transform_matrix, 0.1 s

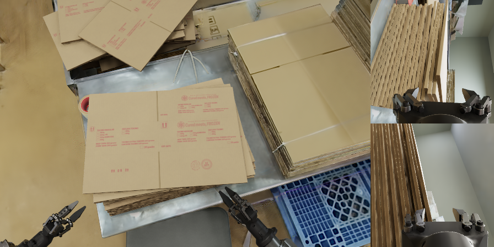R 277 -174 220, 78 62 9, 5 -20 98, 61. L 263 288 206, 69 -72 -10, 8 -7 99, 89. Camera 159 -41 1096, 38 -2 -92, -6 -100 0
right matrix: -0.623 0.049 0.781 0.277 0.759 -0.203 0.618 -0.174 0.189 0.978 0.090 0.220; gripper: 0.061
left matrix: 0.721 0.075 0.689 0.263 0.693 -0.071 -0.717 0.288 -0.005 0.995 -0.103 0.206; gripper: 0.089

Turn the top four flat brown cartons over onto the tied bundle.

right matrix: -0.622 0.048 0.781 0.277 0.760 -0.203 0.618 -0.174 0.188 0.978 0.090 0.220; gripper: 0.060
left matrix: 0.721 0.083 0.688 0.288 0.693 -0.071 -0.717 0.284 -0.011 0.994 -0.108 0.204
